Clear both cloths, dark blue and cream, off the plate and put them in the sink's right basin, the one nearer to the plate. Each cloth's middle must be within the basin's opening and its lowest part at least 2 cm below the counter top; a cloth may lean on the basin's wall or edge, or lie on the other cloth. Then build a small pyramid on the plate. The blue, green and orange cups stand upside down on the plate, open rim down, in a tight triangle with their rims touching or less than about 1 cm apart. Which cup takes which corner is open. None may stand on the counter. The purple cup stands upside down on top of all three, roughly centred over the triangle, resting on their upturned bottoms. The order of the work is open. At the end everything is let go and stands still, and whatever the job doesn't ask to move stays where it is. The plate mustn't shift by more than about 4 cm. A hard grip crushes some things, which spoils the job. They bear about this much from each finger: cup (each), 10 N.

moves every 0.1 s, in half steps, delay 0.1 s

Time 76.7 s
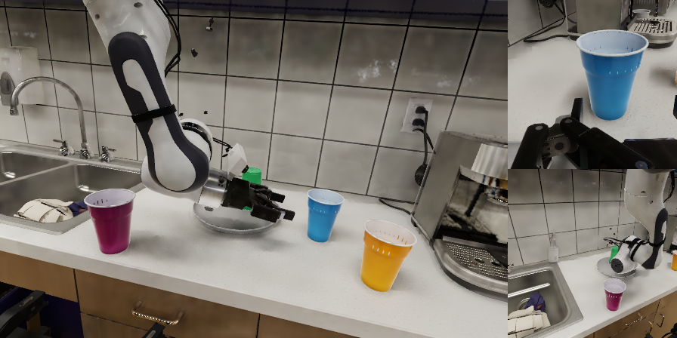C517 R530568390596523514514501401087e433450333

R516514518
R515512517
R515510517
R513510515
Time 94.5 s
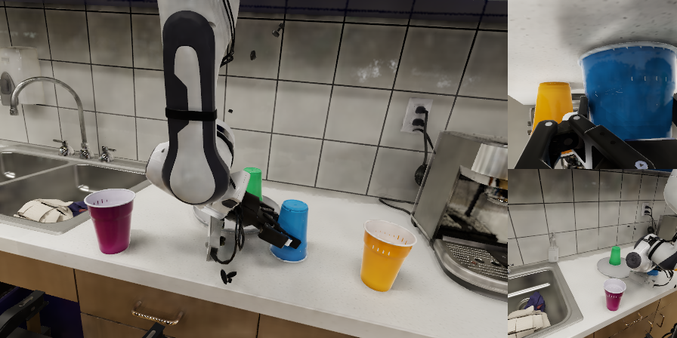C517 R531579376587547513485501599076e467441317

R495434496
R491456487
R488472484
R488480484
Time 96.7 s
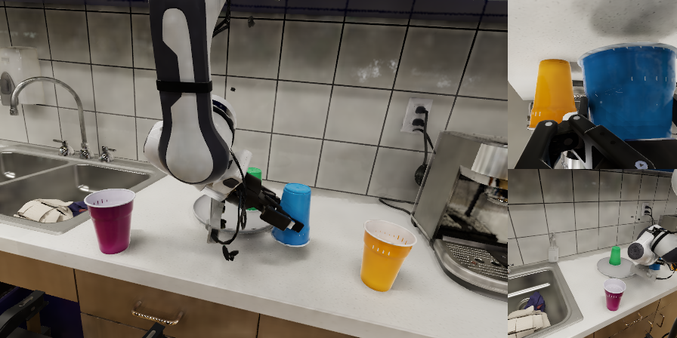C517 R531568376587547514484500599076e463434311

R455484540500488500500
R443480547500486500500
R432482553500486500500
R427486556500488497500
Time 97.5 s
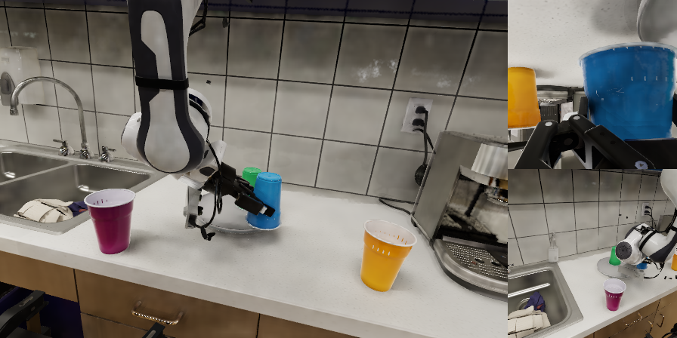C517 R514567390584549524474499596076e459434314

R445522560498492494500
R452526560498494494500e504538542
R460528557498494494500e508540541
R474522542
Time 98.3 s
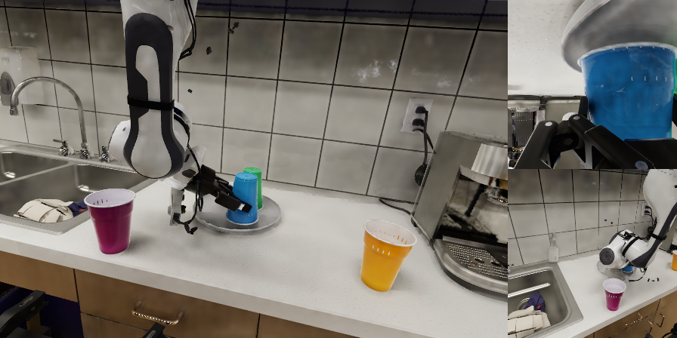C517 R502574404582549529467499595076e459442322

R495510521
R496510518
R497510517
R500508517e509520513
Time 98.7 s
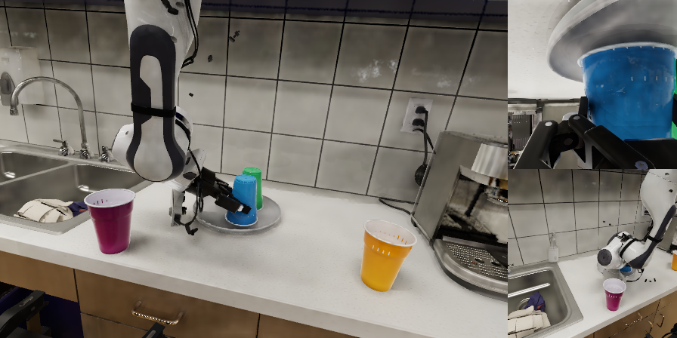C517 R501577407582549529468499595076e460445325

R502508516e511520512
R502506516
R503504510
R503500508
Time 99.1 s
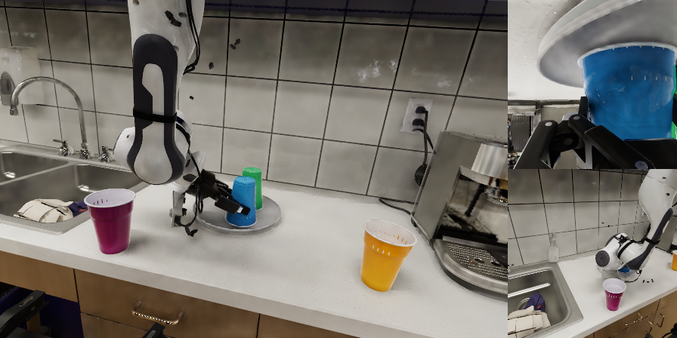C517 R501578408583549528468499595076e461447326

R502500506
R501498504
hold
hold
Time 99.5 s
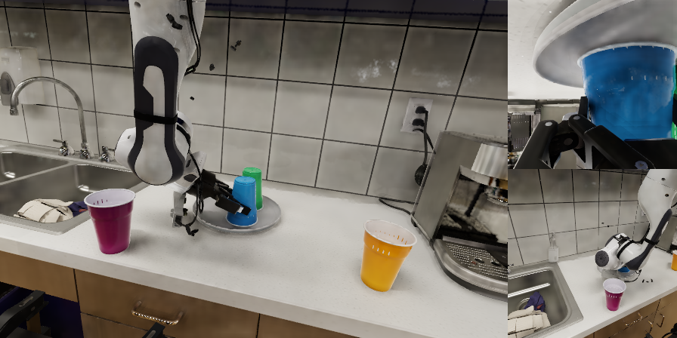C517 R501578409583548528468500595076e462448326

hold
hold
hold
hold
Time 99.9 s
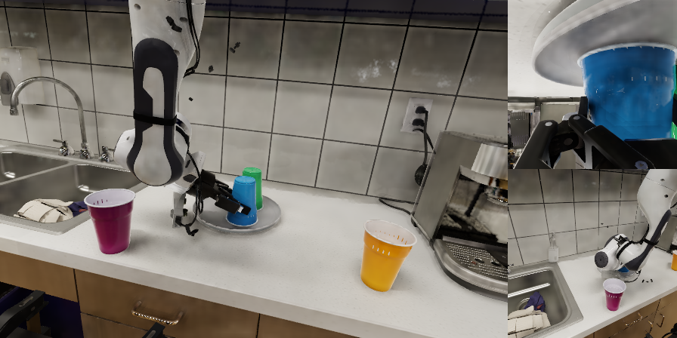C517 R501578409584547528468500595076e462448327

hold
hold
R500500500501498502511
R500500500501498502511
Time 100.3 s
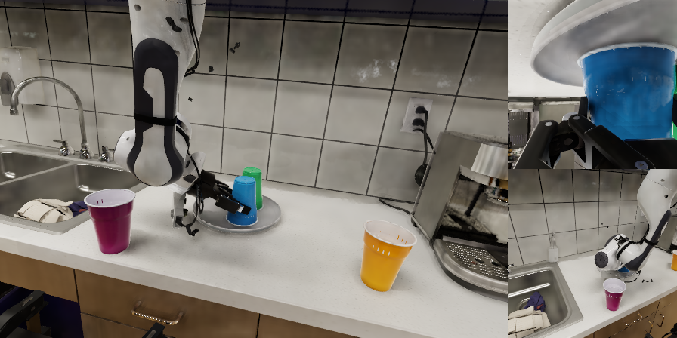C517 R501578409584547528468500595077e462448327

R502500499501498502508
hold
hold
R498502497
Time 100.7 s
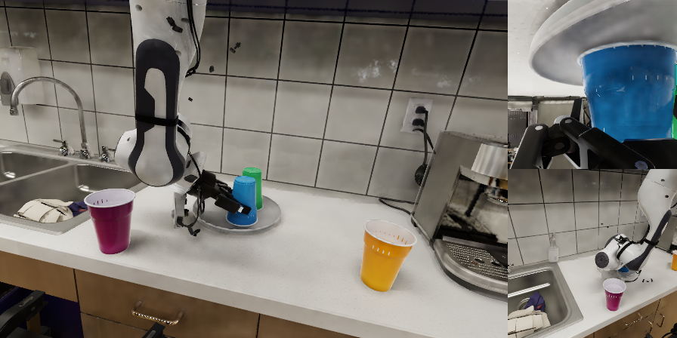C517 R502578410584546529467500594087e462448327

R496502498
R496500498
R498500497
R499498496
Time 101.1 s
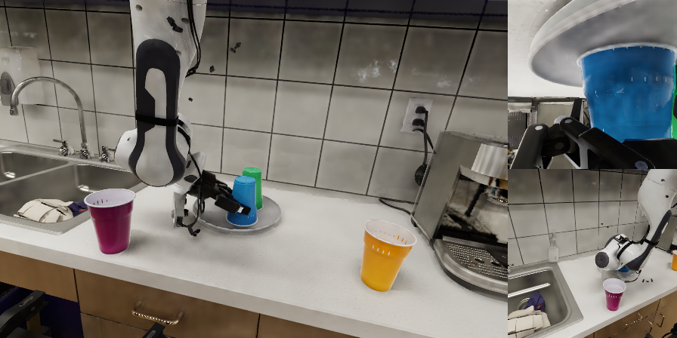C517 R502578410583547529467500594087e462448326

R494452492
R491406487
R489362476498504504500
R490336463494508509500
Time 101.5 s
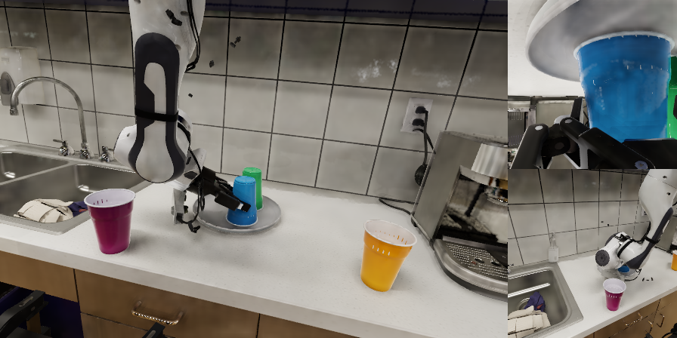C517 R501574410583547530467499594087e461445324

R498326444490514520500
R499370448492510516500
R505376439490514520500
R515388419487518527500
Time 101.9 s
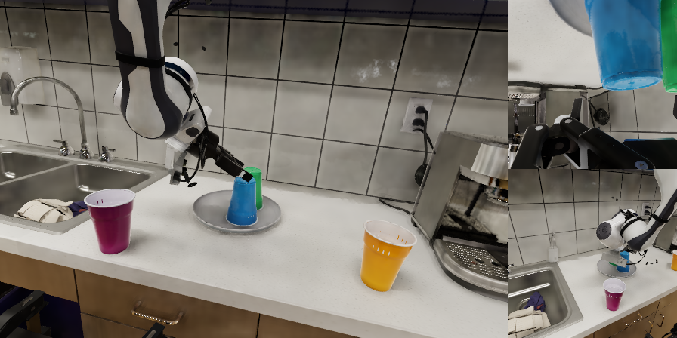C517 R501555408580554526471498596087e457432312

R524384408487524532500
R537394406492524526500
R542412405493522518500
R540436406495520514500
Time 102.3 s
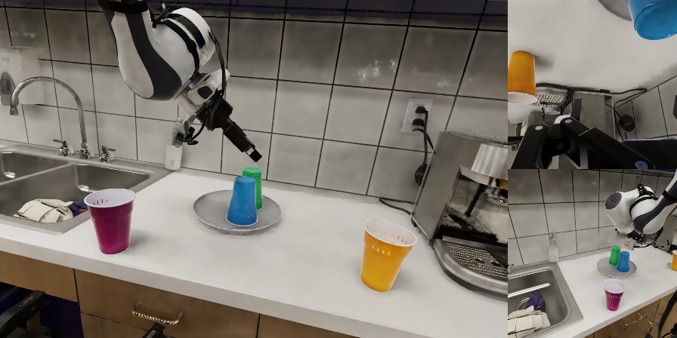C517 R506539398574566514482498598087e451422297

R523464426494514509500
R531482430497514502500
R539496429498516497500
R552504422498520494500
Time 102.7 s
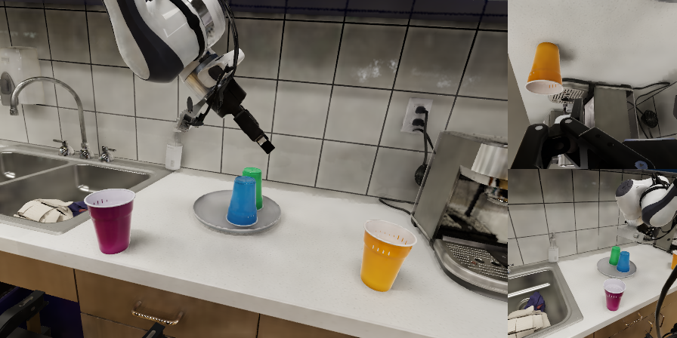C517 R512532388572569508491499600087e446418289

R542502439499518496500
R548508444501516487500
R554516445500518480500
R562526439498520474500
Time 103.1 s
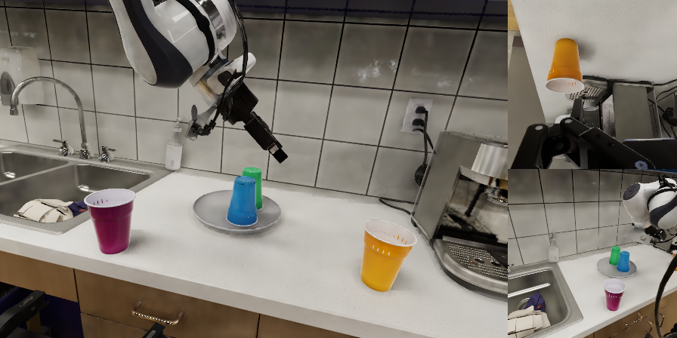C517 R520534378574567501499500600087e447418288

R548526454499516481500
R549538462497516480500
R555546464498516477500
R564554463497518472500
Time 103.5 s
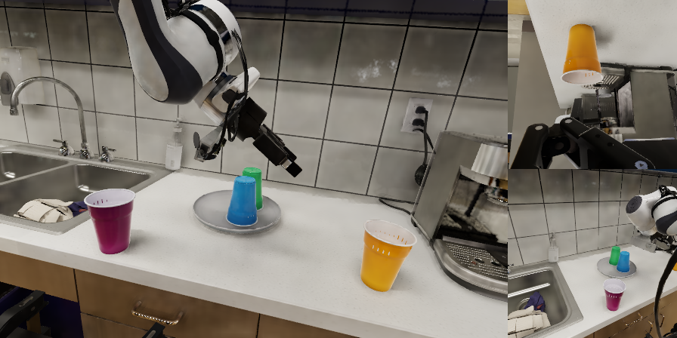C517 R527538371581559496505500600087e450420290

R550546473497514480500
R551552482497514480500
R556554488497514475500
R563562488496514471500
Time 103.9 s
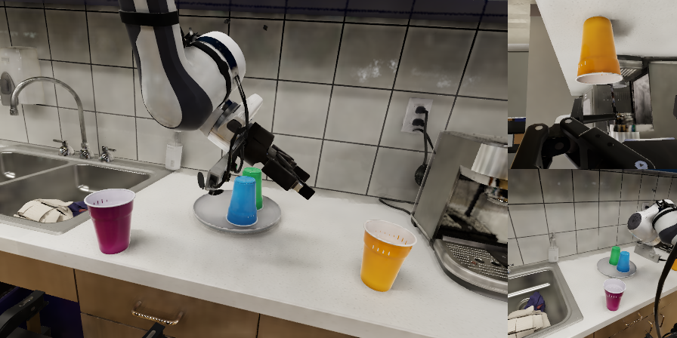C517 R534546364586550490511500599087e457423296

R549554496498512477500
R549562499499510481500
R551560502498508484500
R554558500498508484500e539558563
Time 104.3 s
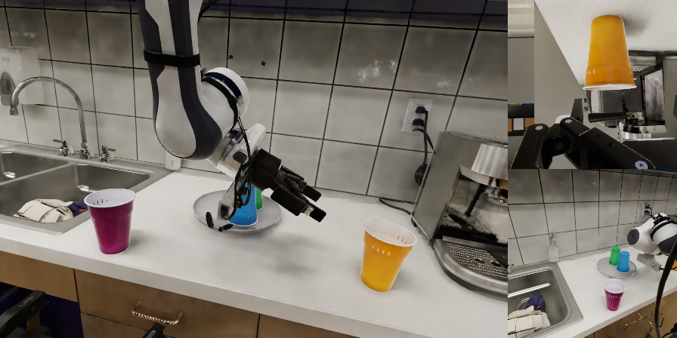C517 R541555361590542486515500599087e465430304

R550554500498508487500e534556557
R542546504499506488500
R536536508498504491500
R530528507498502491500
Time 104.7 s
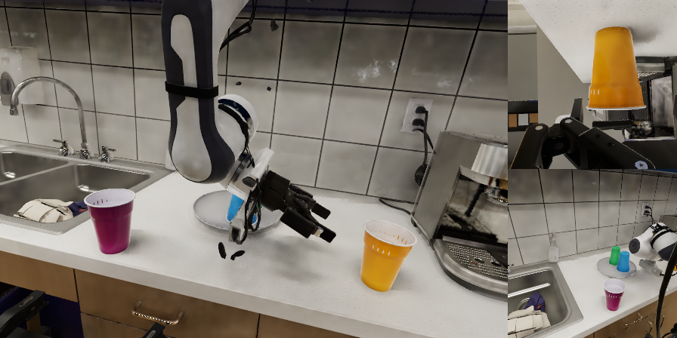C517 R547563360590539484518500598087e470436309

R528522507498502491500
R525516507498502491500
R522514506498502491500
R522512506498502491500
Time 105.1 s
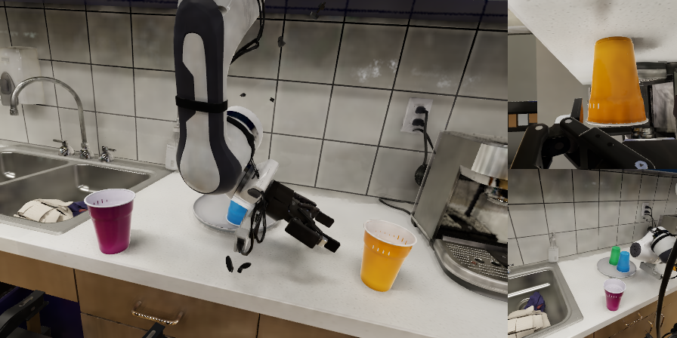C517 R549568359591539484518500598087e473439311

R522512506500504493500
R522510506500504493500
R518506507500502493500
R515502507498502494500
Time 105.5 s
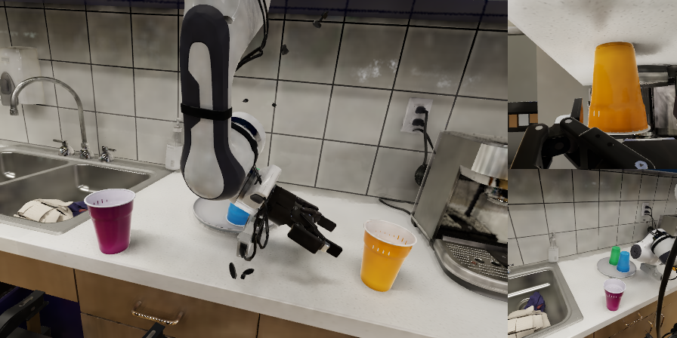C517 R550570359591539484518500598087e474441312

R512498506498502494500
R512496506498502494500
R512496506498502494500
R512496506498502494500
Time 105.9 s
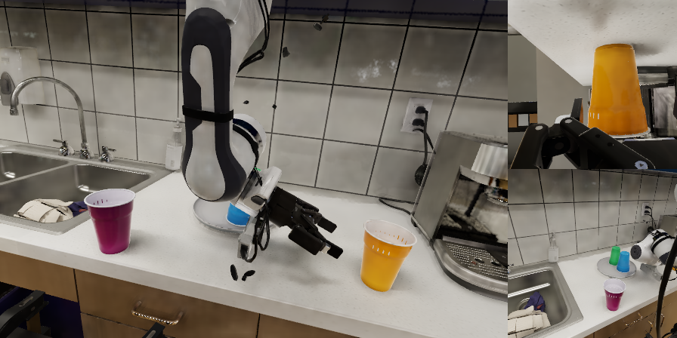C517 R551570359591539484518500598087e474442313

R509496506498502494500
R505498506
hold
hold
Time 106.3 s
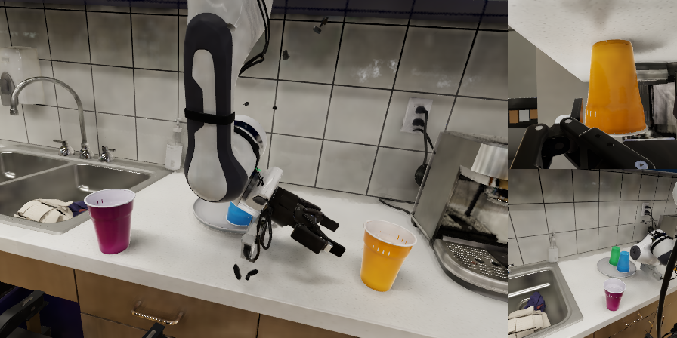C517 R552570360592536483518500598087e475443314

hold
R499500496
R499498496
R499500496
R498500497
R498500497
R498500497
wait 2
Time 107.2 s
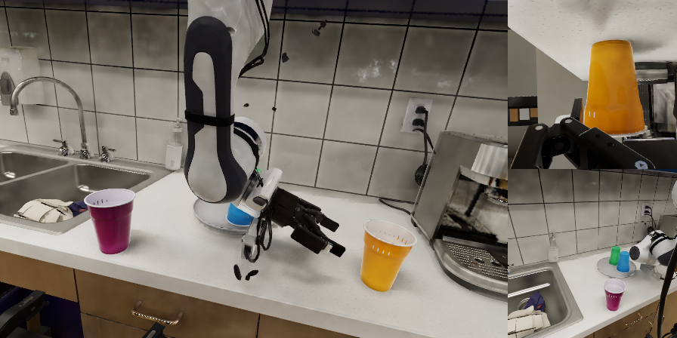C517 R552570360592536483518500598087e475443314

R518510491
R539524486
R559532482
R571538485
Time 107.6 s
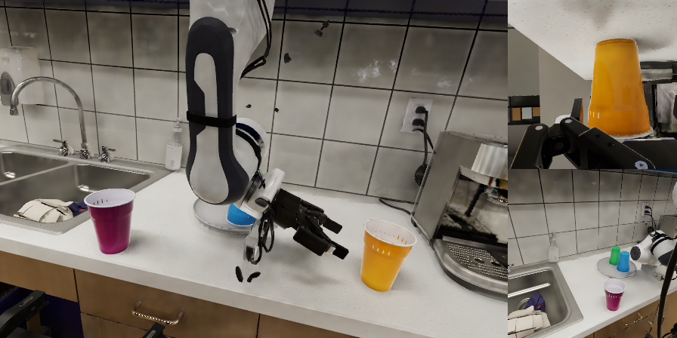C517 R555570358592535481520501598087e475444314

R556536496
R553528501502494503500
R548522507502494503500
R546516508502494503500
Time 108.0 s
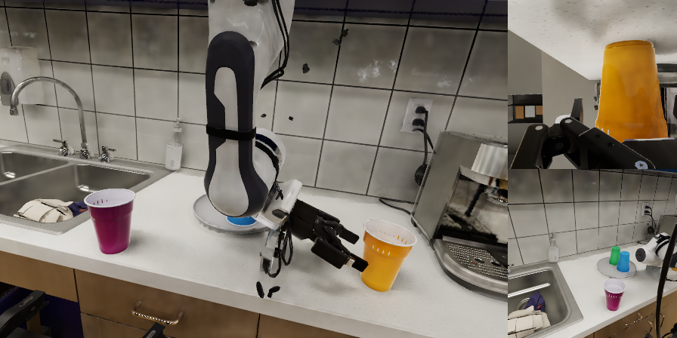C517 R563573355592535479521501598087e479447314

R534514509502494503500e531514485
R532514509502494503500e531512482
R529514509501492504500
R527512510501492504500
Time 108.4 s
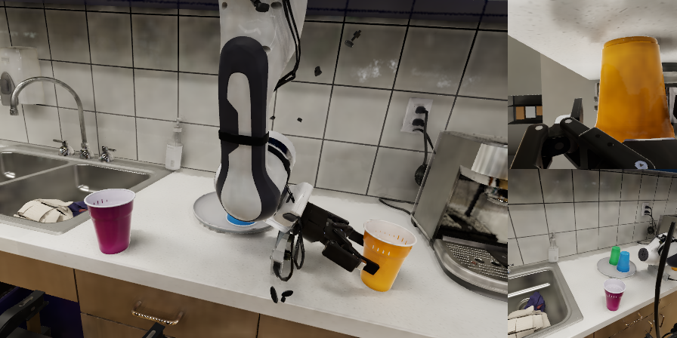C517 R567574354592534480522500598087e482448313

R526512511501492504500
R524512512501494504500
R522512513499494506500
R519514513499492506500
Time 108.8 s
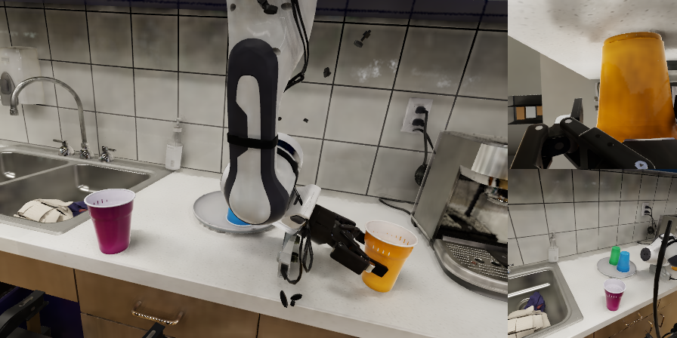C517 R571574353592534480522499598087e483449312

R515514514499492506500e525510484
R511514512498492504500e523508483
R509512513498492504500
R508510511498492504500
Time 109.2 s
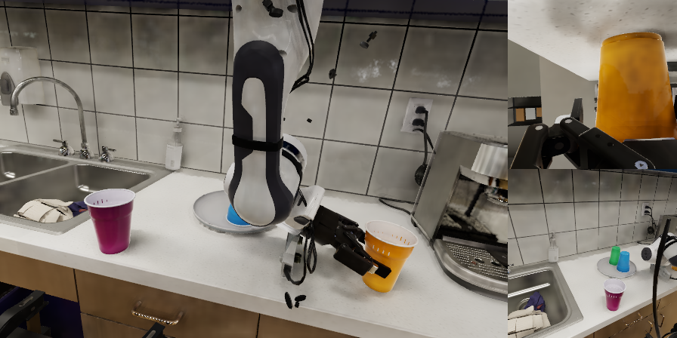C517 R572574353592535480522499598087e485449311

R507508512497494502500
R505506514497494502500
R504506512498494501500
R505504506
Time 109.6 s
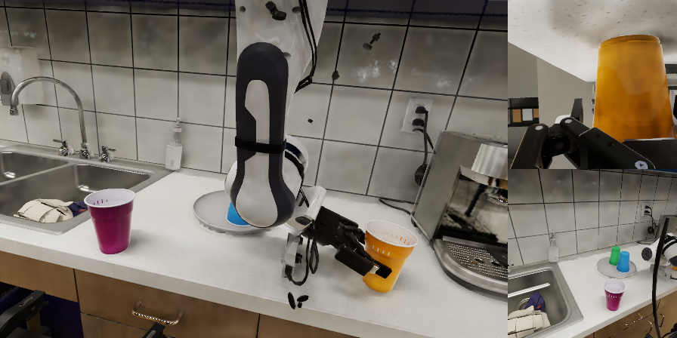C517 R573575354592535481520500598087e486450311

R502504503
hold
hold
R498498501501500502489
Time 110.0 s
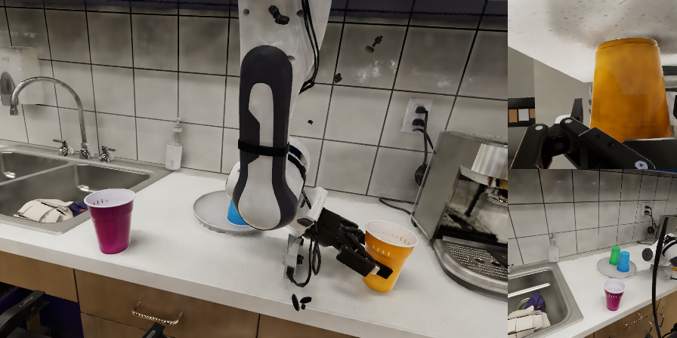C517 R573576355592535483519500598087e487450310

R500498500501500502489
R499498498500500500492
hold
hold
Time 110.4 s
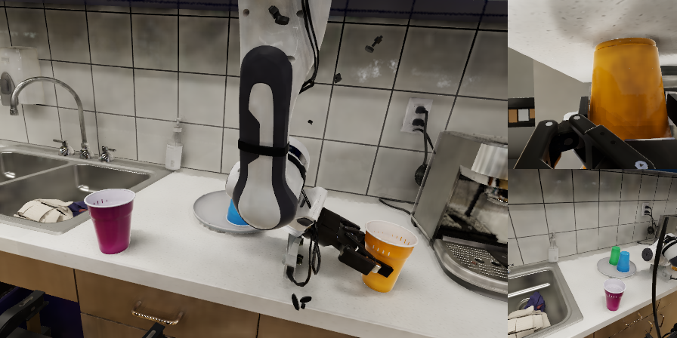C517 R573575355592535483519500598076e486450310

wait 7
R499452498
R499404498
R498394497
R491404492
R481440487498502494500
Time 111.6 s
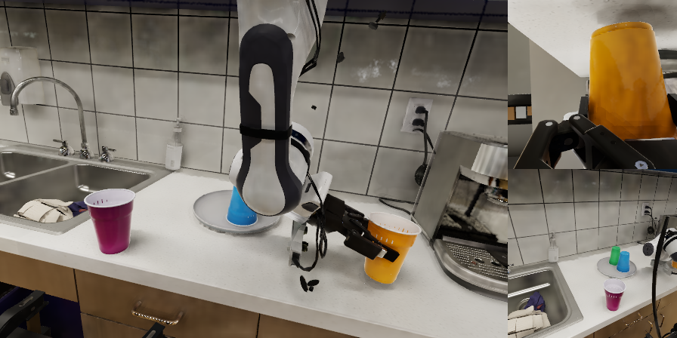C517 R575566357592534484517500598076e484446308

R472476486496504488500
R472498486496504488500
R473504490497504482500
R476504495499504481500
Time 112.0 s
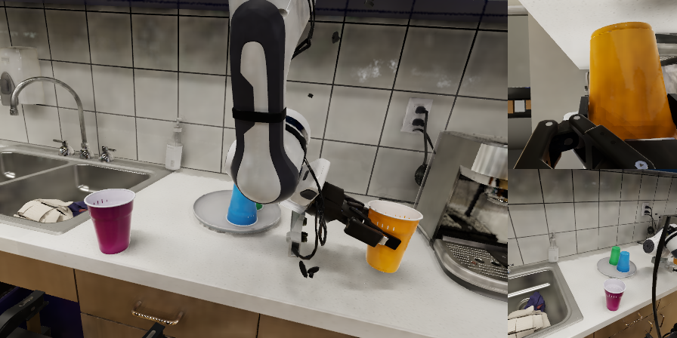C517 R573561356593532484517501599076e481442307

R477506499499504478500
R480506500500504480500
R487504499501502484500e512522513
R494502499502502489500e512516506
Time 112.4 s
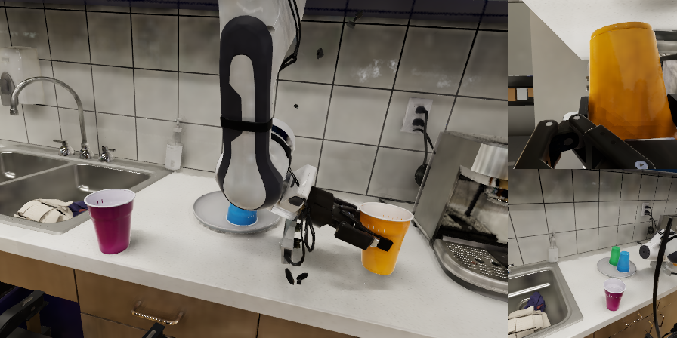C517 R570562356595525482518502598076e481444310

R499498498503502490500
R502496496504502492500
R502496499505502494500
R500500500504502495500
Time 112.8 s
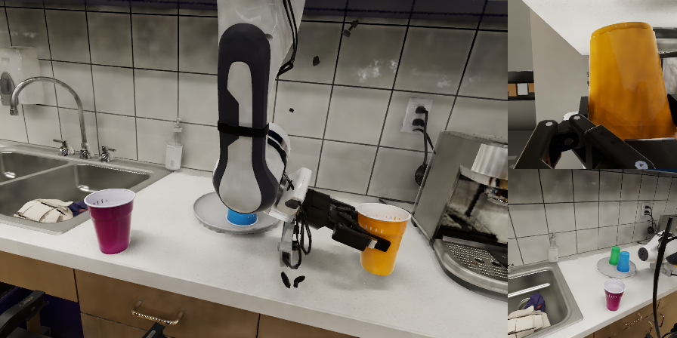C517 R569562356596522482518502598076e482445310

hold
hold
R500502500457490509500
R501500502413480517500
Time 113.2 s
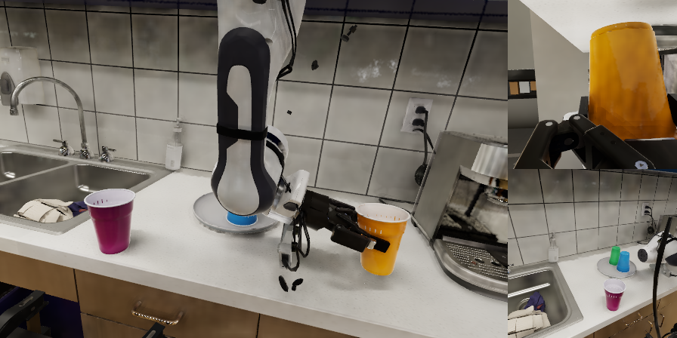C517 R569562356596521481519500598076e482446311

R503498500379474525500
R503496500363470526500
R501496502357468528500
R500498503353468529500
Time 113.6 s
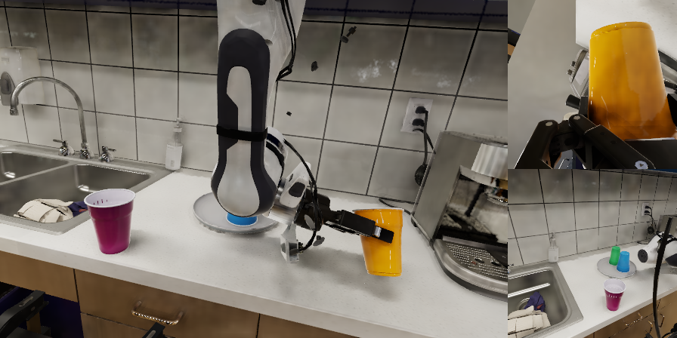C517 R569562355596520481504556583076e482446311

R500498503352468532500
R500498503352470532500
R500498500351470533500e462490523
R500496500351472533500e462490523
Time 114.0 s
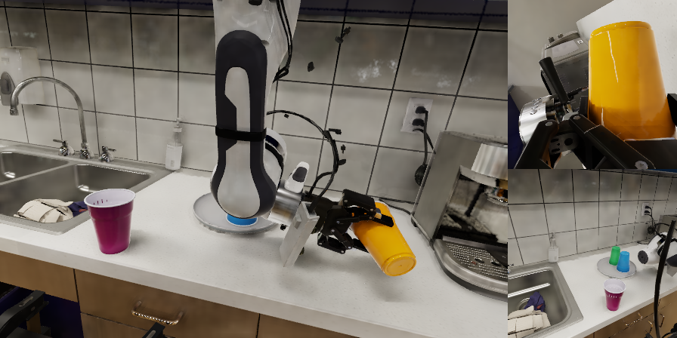C517 R569563356597519483485597521076e480446313

R500494503352472532500
R499490506352472532500
R500490503352474532500
R503490500352474532500
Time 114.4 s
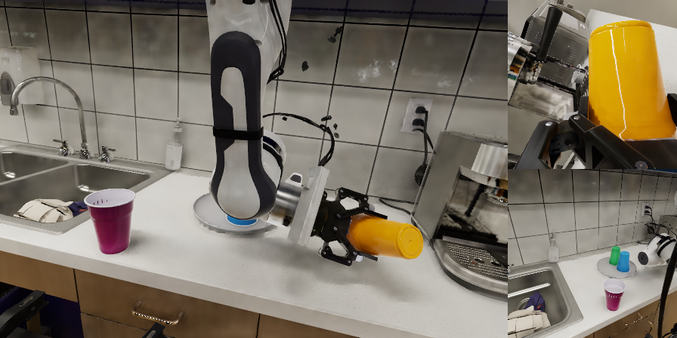C517 R569564356597519483476586455076e477447316

R503490500353474534500
R501490502353474534500
R497506502396482527500
R494524505439492518500
